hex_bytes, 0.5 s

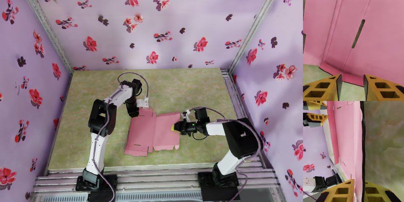R 129 929 420, -88 46 10, 46 89 -6, 2. L -100 948 533, 6 100 -6, 24 -7 -97, 27. Camera 986, 1 84 55, 100 -1 0

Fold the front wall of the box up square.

800800800800800800FFF80C7C97F585880938BB24
